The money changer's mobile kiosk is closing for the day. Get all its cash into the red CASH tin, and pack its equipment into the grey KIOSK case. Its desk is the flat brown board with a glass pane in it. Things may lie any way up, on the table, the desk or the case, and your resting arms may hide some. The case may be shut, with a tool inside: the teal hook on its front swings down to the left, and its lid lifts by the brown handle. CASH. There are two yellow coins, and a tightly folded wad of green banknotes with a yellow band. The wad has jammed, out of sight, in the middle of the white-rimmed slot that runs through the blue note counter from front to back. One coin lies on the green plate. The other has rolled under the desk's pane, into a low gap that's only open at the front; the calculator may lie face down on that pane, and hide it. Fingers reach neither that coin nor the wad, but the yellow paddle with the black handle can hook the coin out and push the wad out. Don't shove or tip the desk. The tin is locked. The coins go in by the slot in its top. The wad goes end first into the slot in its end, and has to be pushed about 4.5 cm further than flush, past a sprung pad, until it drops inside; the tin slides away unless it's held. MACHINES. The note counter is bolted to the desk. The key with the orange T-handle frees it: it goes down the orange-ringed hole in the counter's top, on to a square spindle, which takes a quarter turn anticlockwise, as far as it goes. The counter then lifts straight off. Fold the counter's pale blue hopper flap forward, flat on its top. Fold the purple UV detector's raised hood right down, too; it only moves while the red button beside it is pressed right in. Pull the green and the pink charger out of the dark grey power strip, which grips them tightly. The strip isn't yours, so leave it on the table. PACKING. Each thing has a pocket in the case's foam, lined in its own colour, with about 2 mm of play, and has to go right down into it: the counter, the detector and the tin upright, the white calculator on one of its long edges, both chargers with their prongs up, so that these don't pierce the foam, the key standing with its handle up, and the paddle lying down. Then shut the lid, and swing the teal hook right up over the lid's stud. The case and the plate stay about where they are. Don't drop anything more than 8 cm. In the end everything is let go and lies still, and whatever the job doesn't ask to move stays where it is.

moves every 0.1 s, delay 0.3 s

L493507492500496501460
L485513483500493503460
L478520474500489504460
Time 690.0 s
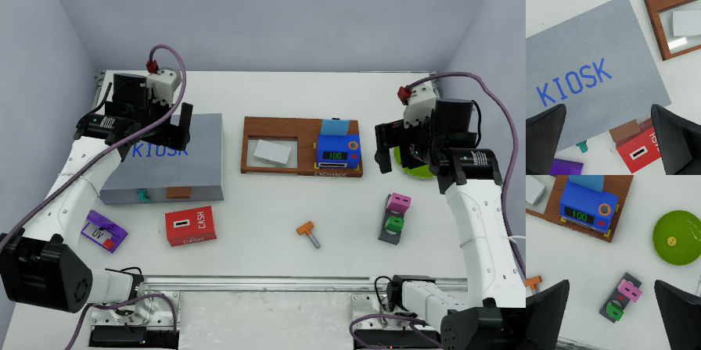C561 R575678365483567572596495527088 L448683382528569567593500462089

L474515473503487504482
L476509479505487504487
L476512482506487504500
L475516484506486504500
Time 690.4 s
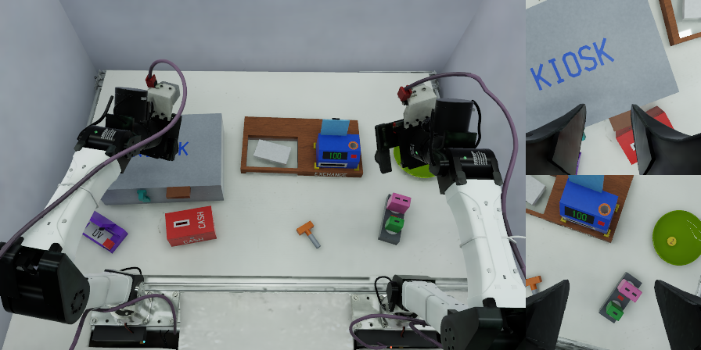C561 R575678365483567572596495527088 L444691374521573565595501468037

L477518486505487504500
L477519487505487503500
L478520489506487503500
L479521490506488503500
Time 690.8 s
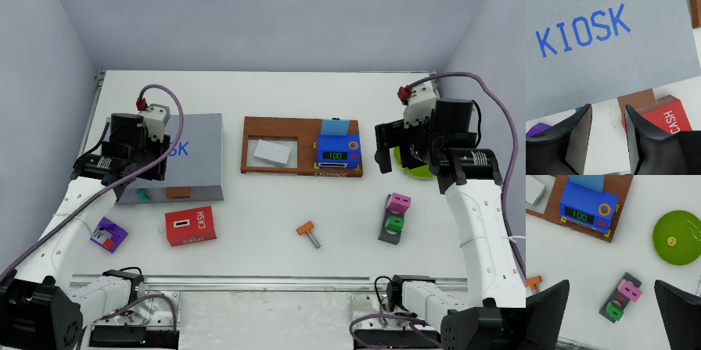C561 R575678365483567572596495527088 L437699365510574567597506478033

L480521491506489503500
L482517494507490503500
L483515496507490503500
L486512497506491502500
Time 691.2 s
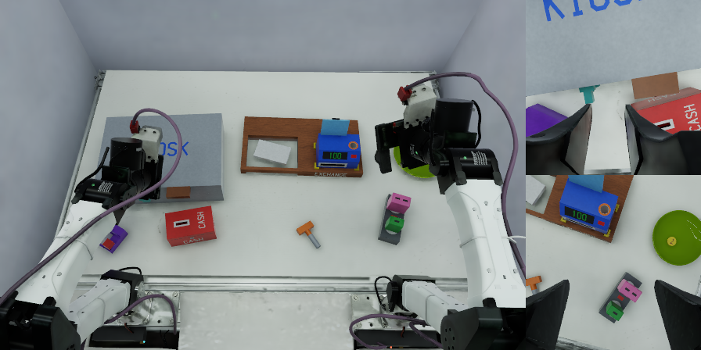C561 R575678365483567572596495527088 L432708359501574567599510487033

L489504502506493501500
L490503503506494501500
L491502503506494501500
L492503502505495501500
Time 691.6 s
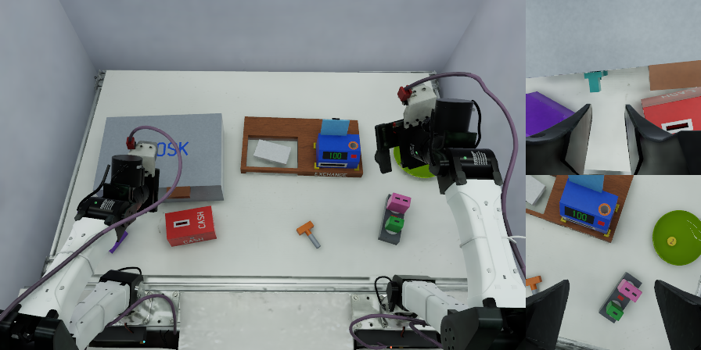C561 R575678365483567572596495527088 L428715355495573568599512493033

L492502502505495501500
L493502503505495501500
L493502502505495501500
L493502502504495501500
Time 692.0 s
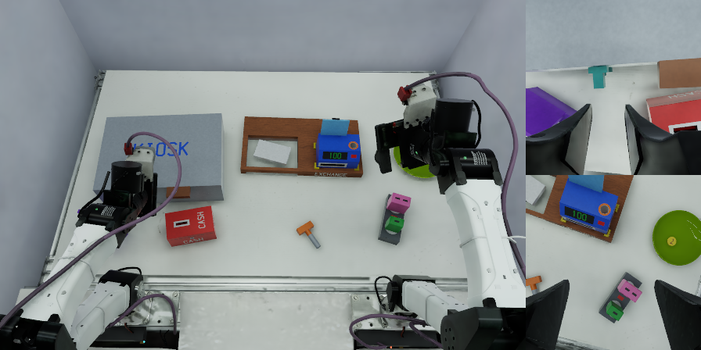C561 R575678365483567572596495527088 L427717354493573568599513496033

L494500503504496501500
L495498504504497500500
L496497505504497500500
L496496505504497500500
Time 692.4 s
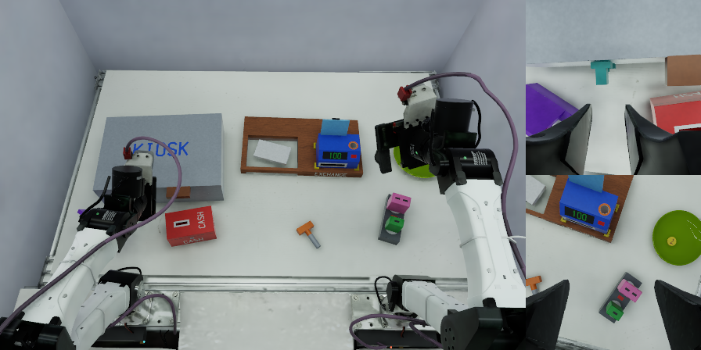C561 R575678365483567572596495527088 L425719353490572568599514499033

L497496506504498500500
L497496505504498500500
L497496505504498500500
L498497503503498500500
